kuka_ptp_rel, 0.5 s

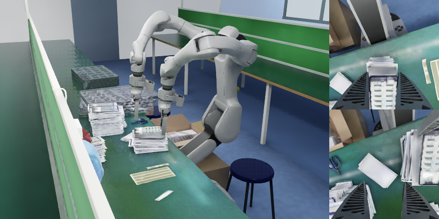R joints 39 -27 -140 -98 11 20 58, 489 -146 171, 4 -10 -99, 25 96 -9, 99. L joints -29 31 127 -119 11 -17 -51, 385 22 130, 7 -10 -99, 24 97 -8, 78. Camera 945 1632 867, -31 -89 -34, -94 33 0

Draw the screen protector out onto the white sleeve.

R: PTP_REL {A1 0.57, A2 -1.30, A3 -0.71, A4 -0.29, A5 -0.81, A6 0.98, A7 -0.14}
R: GRIP(100.4)
L: PTP_REL {A1 2.23, A2 -0.19, A3 -0.61, A4 0.74, A5 1.52, A6 0.45, A7 -0.38}
L: GRIP(92.7)
